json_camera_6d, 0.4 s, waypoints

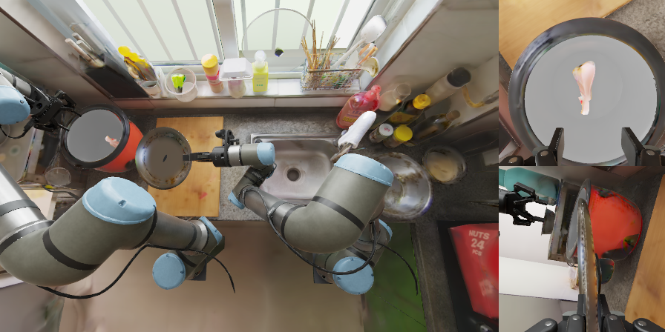R -231 -31 796, -96 2 27, 27 1 96, 14. L -634 -159 760, 4 25 97, -51 84 -19, 60. Camera 998, -4 -24 -97
{"right": {"position": [-0.231, -0.031, 0.796], "rotation": [-0.015, -1.000, 0.011, 0.273, 0.007, 0.962], "gripper": 0.014}, "left": {"position": [-0.634, -0.159, 0.760], "rotation": [0.859, 0.486, -0.162, -0.510, 0.838, -0.193], "gripper": 0.060}}

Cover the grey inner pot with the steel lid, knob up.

{"right": {"position": [-0.227, -0.036, 0.765], "rotation": [-0.021, -0.996, -0.084, 0.201, -0.086, 0.976], "gripper": 0.000}, "left": {"position": [-0.634, -0.159, 0.760], "rotation": [0.859, 0.485, -0.163, -0.510, 0.838, -0.193], "gripper": 0.060}}
